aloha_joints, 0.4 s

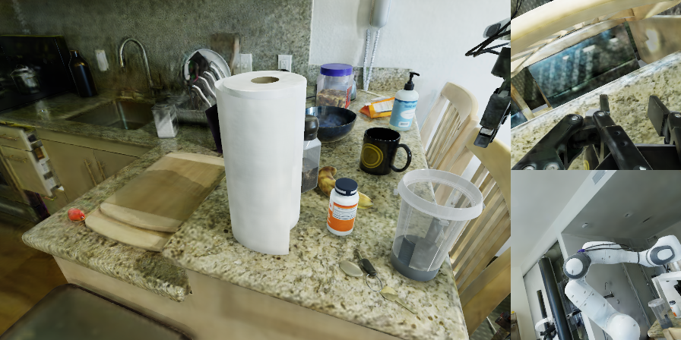R joints 0 -31 -15 -144 0 115 -20, 375 -85 146, 2 12 -99, -10 99 12, 43. Camera 238 571 395, 69 -50 -52, -60 -80 -3
[-0.003, -0.538, -0.268, -2.521, -0.001, 2.000, -0.352, 0.49]

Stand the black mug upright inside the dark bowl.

[0.098, -0.425, -0.285, -2.454, 0.067, 2.176, -0.541, 0.48]
